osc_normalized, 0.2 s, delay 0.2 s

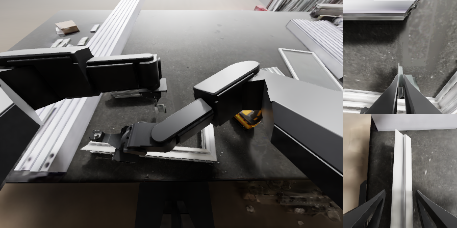R 308 198 76, 3 59 -80, 100 -7 -1, 58. L 512 90 94, -2 0 -100, 8 -100 0, 10. Base. Camera 218 23 481, 50 0 -87, -1 -100 0

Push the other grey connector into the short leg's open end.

[0.008, -0.004, -0.018, -0.009, 0.004, -0.007, -0.19, -0.136, 0.277, 0.056, -0.015, 0.031, -0.047, 1.00, 0.000, 0.000, 0.000]
